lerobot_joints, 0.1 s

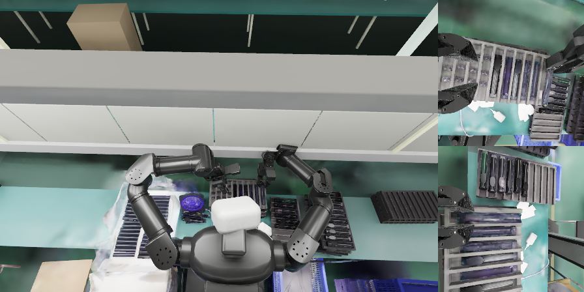R joints -85 -40 93 -73 -16 -56 102, 396 -198 234, -35 0 -94, 0 100 1, 21. L joints -112 37 -97 -118 102 68 -2, 358 15 299, 5 -35 -94, -99 -14 0, 38. Camera -89 41 1417, 54 2 -84, 3 -100 0
{"right_j1.pos": -85.4, "right_j2.pos": -39.7, "right_j3.pos": 93.0, "right_j4.pos": -73.3, "right_j5.pos": -16.2, "right_j6.pos": -56.2, "right_j7.pos": 101.6, "right_grip.pos": 22, "left_j1.pos": -111.7, "left_j2.pos": 37.1, "left_j3.pos": -96.7, "left_j4.pos": -117.6, "left_j5.pos": 101.8, "left_j6.pos": 67.6, "left_j7.pos": -2.2, "left_grip.pos": 41}

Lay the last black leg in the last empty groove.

{"right_j1.pos": -85.7, "right_j2.pos": -39.1, "right_j3.pos": 94.0, "right_j4.pos": -72.3, "right_j5.pos": -15.9, "right_j6.pos": -56.9, "right_j7.pos": 101.0, "right_grip.pos": 9, "left_j1.pos": -111.8, "left_j2.pos": 37.2, "left_j3.pos": -96.8, "left_j4.pos": -117.7, "left_j5.pos": 101.7, "left_j6.pos": 67.9, "left_j7.pos": -2.4, "left_grip.pos": 42}
